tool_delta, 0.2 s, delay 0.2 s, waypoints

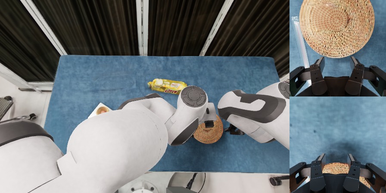R 357 780 196, -12 99 -2, 1 -2 -100, 46. L 181 776 186, 15 99 -1, 3 -2 -100, 54. Camera 851, 0 92 38, 100 0 0

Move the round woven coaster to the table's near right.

R530533525502496498500 L545526543502502502500
